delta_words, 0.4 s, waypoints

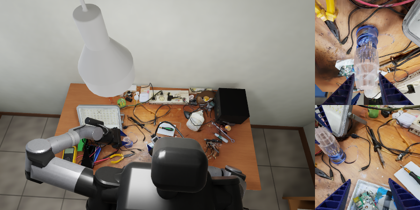R -29 1133 306, -53 60 60, 75 0 66, 69. L -191 1134 319, 47 88 10, -23 1 97, 43. Camera 1246, 0 90 44, 100 0 0

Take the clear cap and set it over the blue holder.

R right 0 open 1 L left 1 down 16 tipaway 0 close 13
